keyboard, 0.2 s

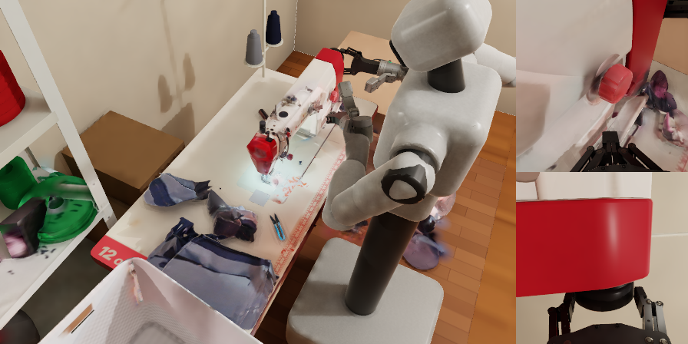R 301 905 1332, -95 -4 32, 4 -100 -2, 70. L 264 1014 1158, -19 48 86, 97 -1 23, 0. Camera 1080, 0 75 66, 100 1 0

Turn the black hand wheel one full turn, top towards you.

R> a1 f1 i1 j3 x5
